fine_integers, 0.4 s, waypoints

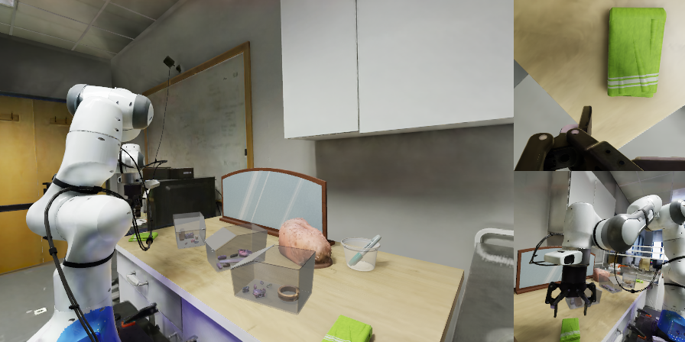R 305 512 96, 0 0 -100, -66 -75 0, 88. Camera -133 -703 352, 72 69 -4, 69 -72 -3
30515,51186,9610,-29345,11140,-11,8758

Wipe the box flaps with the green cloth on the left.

30216,50756,1944,-29378,11013,-10,8780
